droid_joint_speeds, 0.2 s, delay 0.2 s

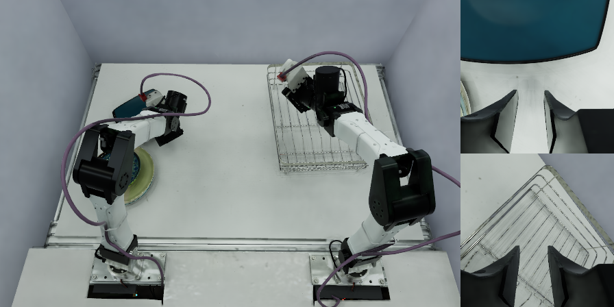R joints 14 96 69 -1 -11 -38, 483 -175 194, 79 39 -47, 60 -65 47, 32. L joints -16 111 70 -25 -27 -46, 414 241 42, 48 33 -81, 58 -82 1, 30. Camera -164 16 962, 49 1 -87, 1 -100 0

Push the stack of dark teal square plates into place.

[-0.25, 0.17, 0.27, -0.13, -0.09, 0.15, 0.63, 0.02, 0.10, 0.00, 0.10, 0.01, 0.01, 0.65]
